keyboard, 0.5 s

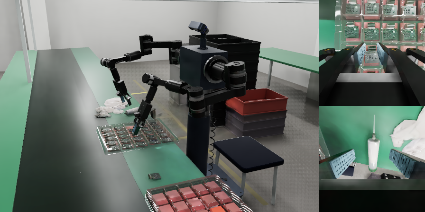R -249 755 2124, 26 94 22, -64 0 77, 78. L -154 794 1700, -39 91 -14, -35 -1 94, 29. Camera 859, 0 34 94, 100 0 0

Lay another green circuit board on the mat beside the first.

R> z2 L> f5
